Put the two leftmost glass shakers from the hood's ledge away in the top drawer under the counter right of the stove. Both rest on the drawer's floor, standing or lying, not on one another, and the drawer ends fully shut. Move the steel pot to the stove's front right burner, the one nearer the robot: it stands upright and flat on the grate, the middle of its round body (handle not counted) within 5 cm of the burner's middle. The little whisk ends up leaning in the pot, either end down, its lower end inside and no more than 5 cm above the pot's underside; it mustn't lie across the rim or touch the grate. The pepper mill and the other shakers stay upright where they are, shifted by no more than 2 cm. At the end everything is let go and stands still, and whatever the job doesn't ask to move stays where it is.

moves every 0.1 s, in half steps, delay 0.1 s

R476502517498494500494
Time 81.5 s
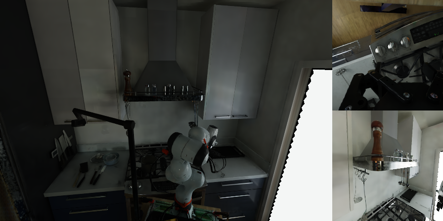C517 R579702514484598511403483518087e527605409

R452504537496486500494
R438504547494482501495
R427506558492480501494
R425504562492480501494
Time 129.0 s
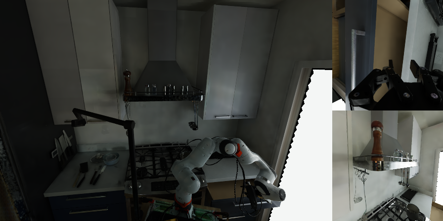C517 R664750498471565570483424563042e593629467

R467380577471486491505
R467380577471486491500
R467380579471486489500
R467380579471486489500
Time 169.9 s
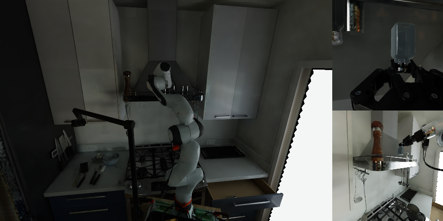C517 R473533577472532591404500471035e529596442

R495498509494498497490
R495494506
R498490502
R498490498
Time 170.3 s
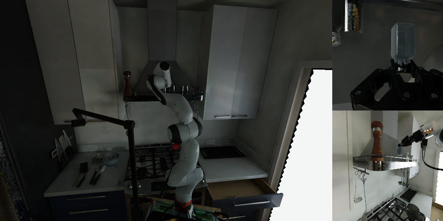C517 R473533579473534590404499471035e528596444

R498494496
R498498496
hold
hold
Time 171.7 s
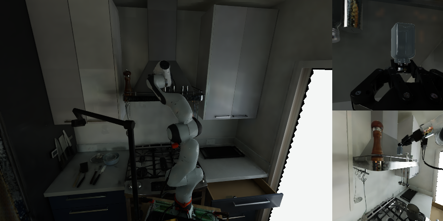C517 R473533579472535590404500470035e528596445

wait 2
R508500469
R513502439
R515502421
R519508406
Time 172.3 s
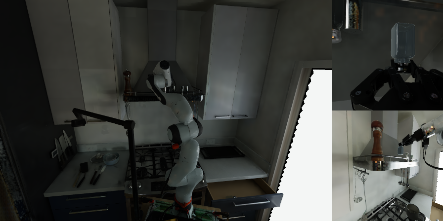C517 R473532574472534590405501470035e529597441

R523514400
R526522398
R535538405494506503490
R542554414490510503490
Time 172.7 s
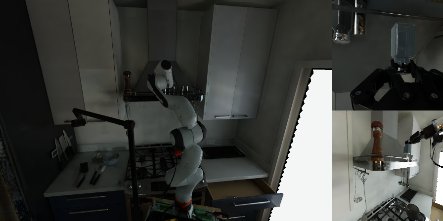C517 R476532560472533590405501470035e533598429

R542558428489512505490
R548572453487516505490
R553582476485520506490
R559588493485524506490
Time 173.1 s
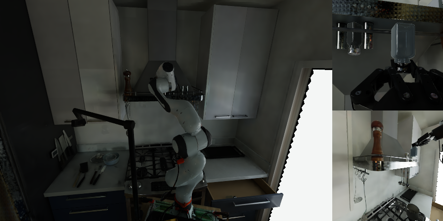C517 R482541551476538589403499475035e535601418

R564590501485526506490
R566590501485528504490
R566586499485528504490
R567584497485530504490
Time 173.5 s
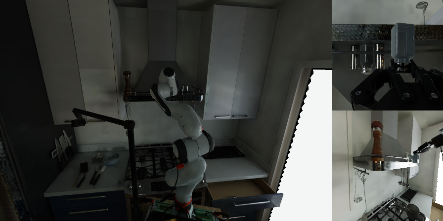C517 R490554551484545588401495484035e535604411

R569582496486530502490
R569580496486530502490
R569580498486530502490
R571580498488530503490
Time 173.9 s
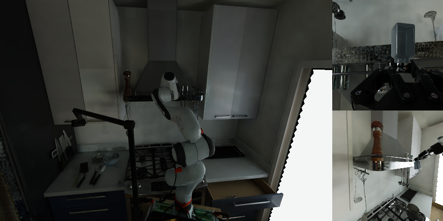C517 R498567551492553585400493495035e534606406

R571578498488530503490
R571578498488530501490
R571578496486530500490
R569576496486530500490
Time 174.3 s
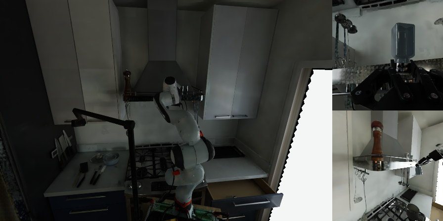C517 R506580552500559581401491507035e532608403

R569574496486530500490
R571574498486532500490
R571572498488530501490
R571572498488530501490
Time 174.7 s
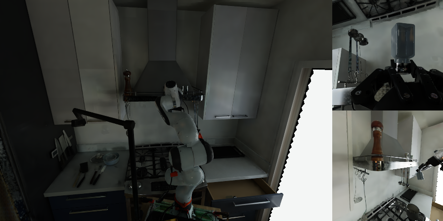C517 R515592552508566575402491518035e530609401

R571572496486530500490
R569572496486530500490
R569570496486530500490
R571570498486530500490
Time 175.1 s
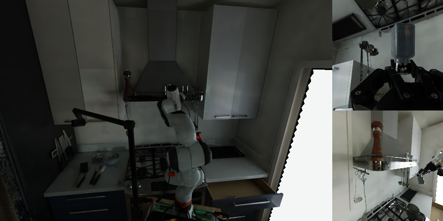C517 R523605552514573567405492529035e528610400

R571570498486530500490
R571570498486530500490
R571570498484530500490
R568568500484530500490
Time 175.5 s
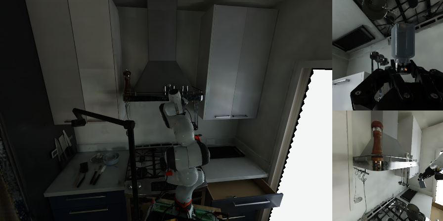C517 R532617551520578559409493540035e525610401

R570568504484530498490
R570568506484530498490
R570568506482530500490
R570568506482530500490
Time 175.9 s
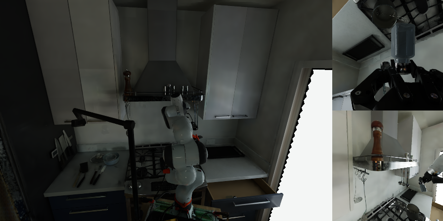C517 R540630551525584549414496551035e523608403

R570568506482530500490
R570566508482528500490
R572568508480528500490
R572568506480528500490
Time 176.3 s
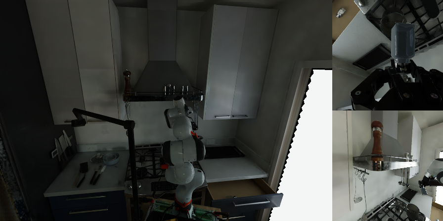C517 R548642551527589538420499560035e522606408

R572566508480528500490
R572566506480528500490
R572566506480528500490
R572566504480528500490
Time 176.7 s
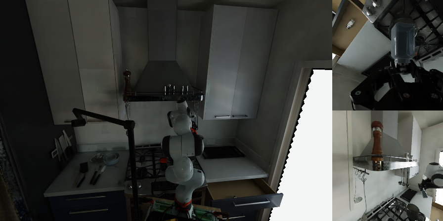C517 R557654551528593525426504567035e521603416

R572568502482528502490
R572568500482528502490
R570566500484526502490
R571566498484526502490
